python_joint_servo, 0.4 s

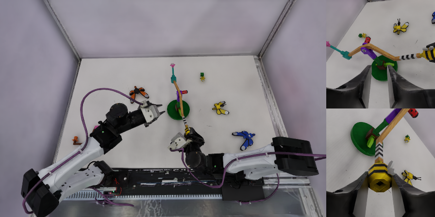R joints 85 72 20 27 65 -19, 179 -74 138, 93 31 -18, 35 -68 64, 34. L joints -42 53 38 8 19 25, 229 44 267, 47 -87 -13, -84 -40 -36, 24. Camera -150 17 968, 48 2 -88, -1 -100 -3
right.servo_j([1.480, 1.250, 0.358, 0.478, 1.135, -0.337])
right.gripper.move(0.034)
left.servo_j([-0.735, 0.922, 0.658, 0.136, 0.338, 0.429])
left.gripper.move(0.024)

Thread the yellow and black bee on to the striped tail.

right.servo_j([1.462, 1.284, 0.356, 0.550, 1.113, -0.365])
right.gripper.move(0.000)
left.gripper.move(0.023)
